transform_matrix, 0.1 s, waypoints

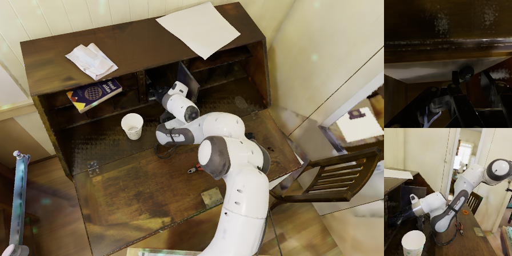R 788 276 24, 69 50 -53, -55 83 7, 33. Camera 58 185 1017, 47 -9 -88, 5 -99 13
matrix: -0.474 -0.549 0.689 0.788 -0.238 0.833 0.500 0.276 -0.848 0.073 -0.526 0.024; gripper: 0.033

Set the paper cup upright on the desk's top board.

matrix: -0.477 -0.551 0.685 0.775 -0.243 0.831 0.500 0.267 -0.845 0.072 -0.531 0.035; gripper: 0.032
